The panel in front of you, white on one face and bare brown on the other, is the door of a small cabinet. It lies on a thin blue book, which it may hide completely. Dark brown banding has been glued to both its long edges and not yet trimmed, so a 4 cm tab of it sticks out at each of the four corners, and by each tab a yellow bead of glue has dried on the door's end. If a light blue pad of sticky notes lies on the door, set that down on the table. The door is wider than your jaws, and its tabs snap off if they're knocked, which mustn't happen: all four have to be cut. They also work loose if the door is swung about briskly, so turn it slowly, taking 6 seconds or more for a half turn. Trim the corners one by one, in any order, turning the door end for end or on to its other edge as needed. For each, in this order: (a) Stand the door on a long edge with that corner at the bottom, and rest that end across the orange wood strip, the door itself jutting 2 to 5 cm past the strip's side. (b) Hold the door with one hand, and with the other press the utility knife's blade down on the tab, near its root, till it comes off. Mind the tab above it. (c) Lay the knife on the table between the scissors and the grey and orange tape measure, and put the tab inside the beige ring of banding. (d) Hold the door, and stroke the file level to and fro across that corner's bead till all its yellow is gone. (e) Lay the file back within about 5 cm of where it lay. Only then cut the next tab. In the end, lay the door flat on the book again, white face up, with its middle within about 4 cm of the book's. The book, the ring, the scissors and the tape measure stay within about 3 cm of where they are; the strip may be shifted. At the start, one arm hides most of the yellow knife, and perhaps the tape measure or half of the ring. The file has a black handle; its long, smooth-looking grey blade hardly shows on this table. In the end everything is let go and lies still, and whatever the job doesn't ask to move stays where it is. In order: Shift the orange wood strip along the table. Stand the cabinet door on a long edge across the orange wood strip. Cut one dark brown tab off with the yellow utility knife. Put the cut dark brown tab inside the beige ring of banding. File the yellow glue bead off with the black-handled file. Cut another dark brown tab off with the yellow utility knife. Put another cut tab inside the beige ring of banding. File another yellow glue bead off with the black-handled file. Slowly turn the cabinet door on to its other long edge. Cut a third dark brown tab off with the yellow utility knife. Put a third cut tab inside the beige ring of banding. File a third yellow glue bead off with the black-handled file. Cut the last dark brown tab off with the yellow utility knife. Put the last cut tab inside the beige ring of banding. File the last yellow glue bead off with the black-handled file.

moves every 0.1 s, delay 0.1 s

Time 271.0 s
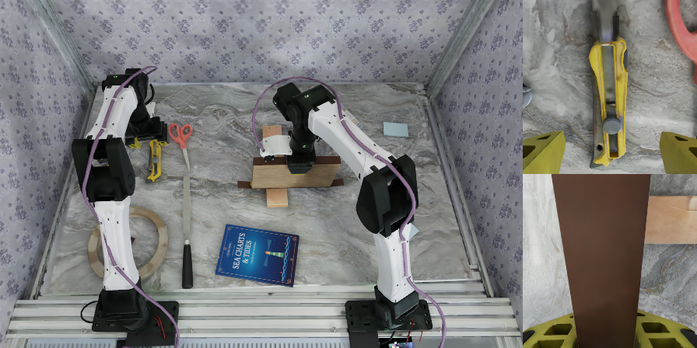C561 R532708376494600500496500600022 L427726404501600501599499511060

R500491507499499505490
R499491507499499506490
R500492508499499506490
R500492506499499505490
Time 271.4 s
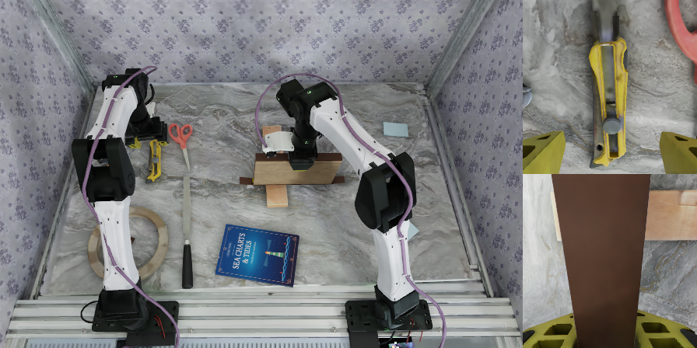C561 R533709378493600500496500600022 L427726404501600501599499511060

R500491506499499505490
R500491505499499505490
R499490503499499505490
R499490501499499505490
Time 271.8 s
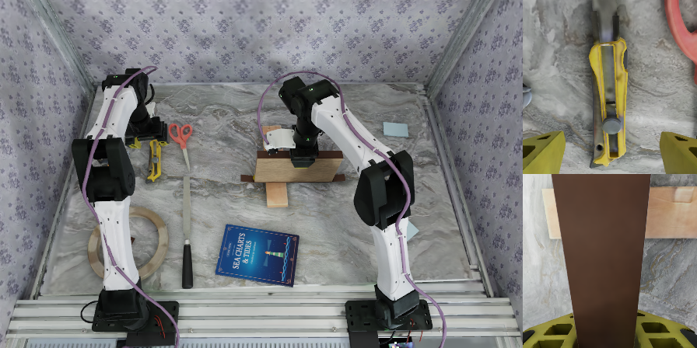C561 R534709380493600500496500600022 L427726404501600501599499511060

R498490500499499505490
R497490499499499505490
R497490500499499505490
R497490500499499505490
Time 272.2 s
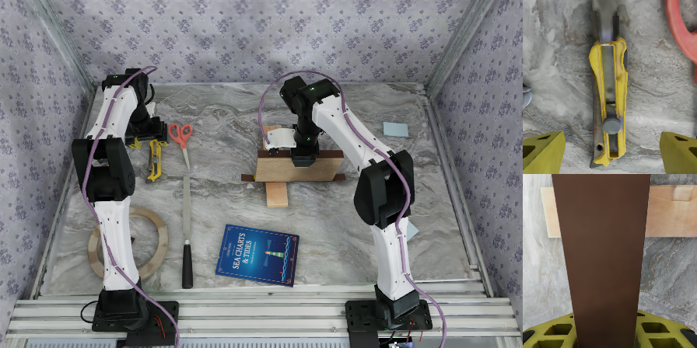C561 R534709380492600499496500600022 L427726404501600501599499511060

R498491500500500504490
R498495499
R499498498
R499498498
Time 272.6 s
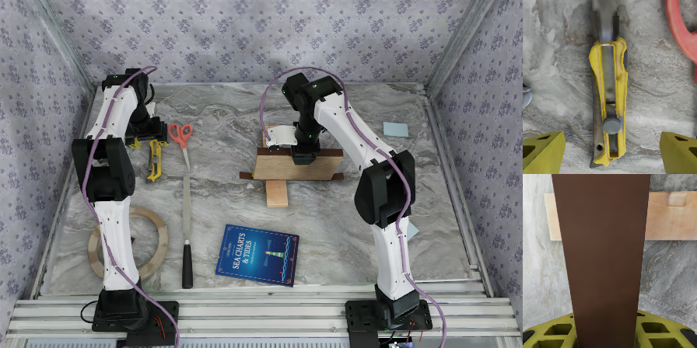C561 R534707381489599499496501600022 L427726404501600501599499511060

R500498499
R500498500
R500498499
R500498500
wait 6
R500498501 L500502500
R499498502501500501490 L500505500
R499499503 L500512499
R498500504502499501490 L499519499499500500500
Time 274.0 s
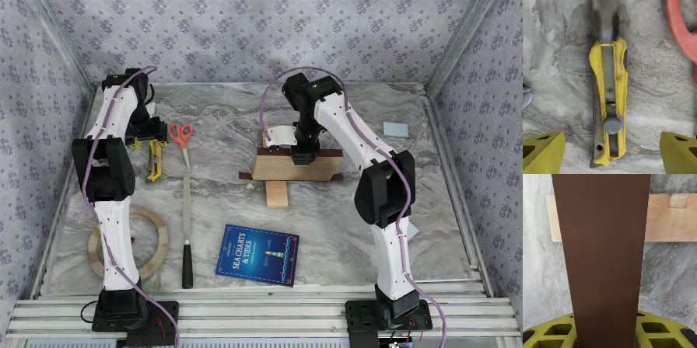C561 R533707381488599499496501600022 L427726404501600501599499511060

R498502504503499502490 L499525499
R499504505503500502490 L499526502
R499504504503500502490 L499524502
R499502504503500502490 L499523503
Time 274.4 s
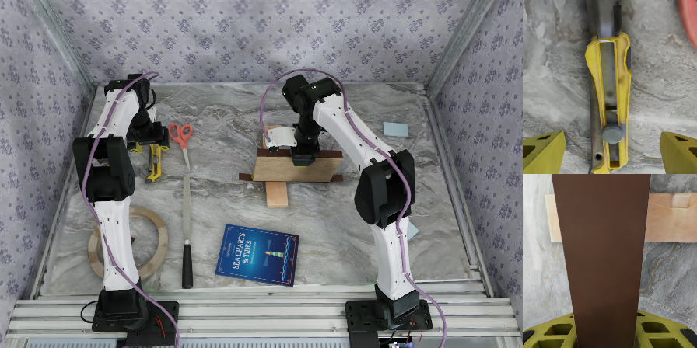C561 R533709380489599498496502600022 L427731403501600499599499511060

R499500505504500502490 L499522504
R499499505504500502490 L499522503
R500497504504500502490 L499520502
R501498503503500502490 L499520501499500500500
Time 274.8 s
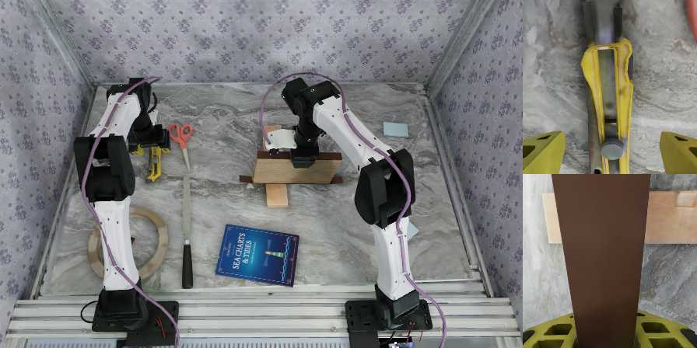C561 R533711380489599498496502600022 L427734404501600500599499511060

R502500502503500502490 L499521500
R502500502 L499521499
R502502502 L499521498
R502503502501500501490 L499521497
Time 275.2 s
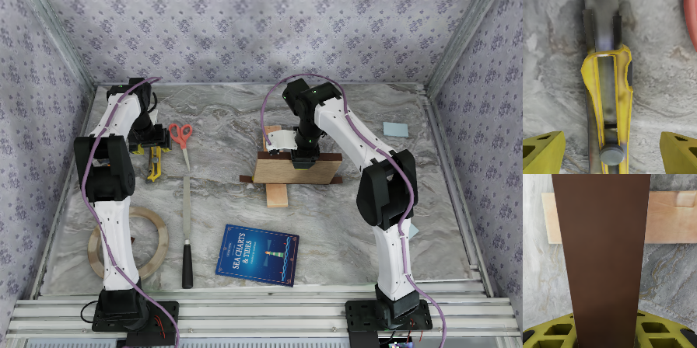C561 R534711380488599499496501600022 L427734404501600502599499511060

R502503501 L499521497497500500500
R502504501 L499520497
R502504501 L499520497
R502504501 L499518497
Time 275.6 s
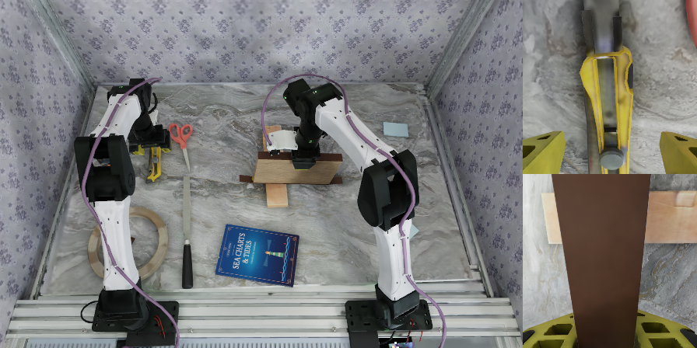C561 R534711380487599499496500600022 L427736404501600501599499511060

R502504501 L499511498
R502504501 L499504501
R501504501
R501504501
